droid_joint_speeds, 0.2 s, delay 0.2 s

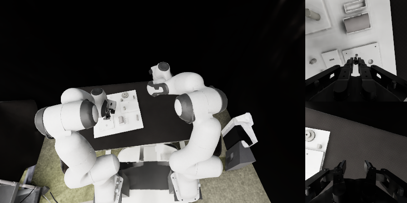R joints -11 19 23 -121 -12 158 -44, 641 -104 183, 32 11 -94, 33 -94 0, 44. L joints 15 10 -11 -148 7 157 48, 447 277 70, 0 1 -100, -100 8 0, 12. Camera -175 -33 1194, 55 -3 -83, -6 -100 -1

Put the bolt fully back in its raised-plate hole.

[0.00, 0.00, 0.00, 0.00, 0.00, 0.00, 0.00, 0.48, -0.28, 0.55, -0.09, 0.97, 0.19, -0.74, -0.49, 1.00]
